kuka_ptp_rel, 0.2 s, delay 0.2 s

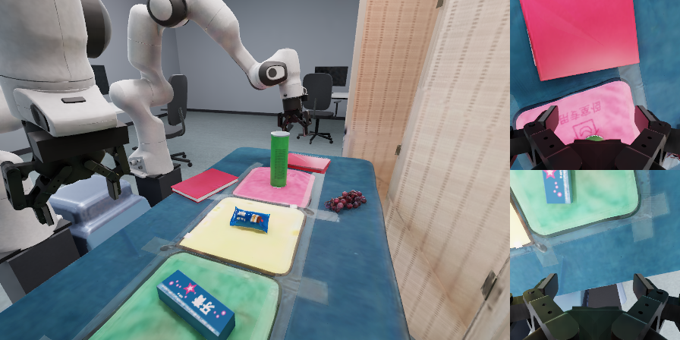R joints 12 -11 -19 -138 -2 116 -36, 409 -299 224, -20 5 -98, -24 -97 0, 85. L joints -9 18 33 -119 -24 141 -82, 576 477 168, 18 -2 -98, 96 -24 18, 85. Camera 786 -492 425, -35 85 -40, 93 38 0

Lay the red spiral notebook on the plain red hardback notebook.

L: PTP_REL {A1 0.23, A2 2.07, A3 0.61, A4 3.13, A5 -0.59, A6 -3.58, A7 -2.74}
